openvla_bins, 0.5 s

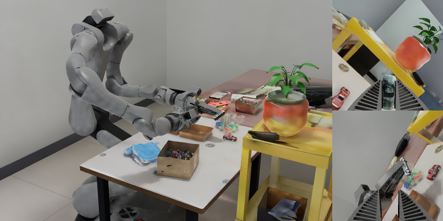R 141 10 1856, 56 -20 81, 38 92 -4, 36. L 255 11 1920, 81 28 -52, -36 -46 -81, 24. Camera 818, 0 -94 -34

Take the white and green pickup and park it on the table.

106 155 91 69 90 116 79 126 173 104 199 132 134 43
